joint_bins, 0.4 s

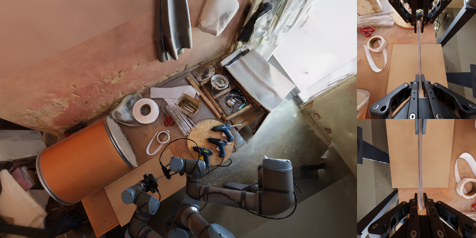R joints -26 -111 -95 -67 90 -38, 384 171 140, -1 0 -100, 98 19 -1, 20. L joints -45 -75 -134 -74 70 126, 351 343 137, 8 -41 -91, -98 -20 0, 11. Camera 345 183 1400, 27 -10 -96, -34 -94 0

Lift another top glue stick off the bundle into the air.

112 133 130 122 129 162 57 158 136 117 131 128 127 0
